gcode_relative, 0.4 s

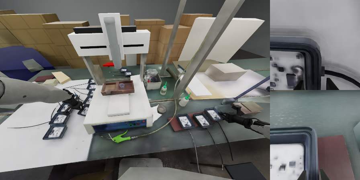R 465 -690 69, 76 11 -64, 9 -99 -6, 13. L 516 579 59, -2 -7 -100, 24 97 -7, 24. Base. Camera 157 60 700, 69 1 -73, 0 -100 -1

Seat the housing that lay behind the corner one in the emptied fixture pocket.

T1 G91 G1 X3.8 Y0.7 Z7.1 A0.2 B-0.7 C0.0 S33.4
T2 G91 G1 X0.3 Y0.4 Z0.1 A0.0 B0.0 C0.0 S0.0
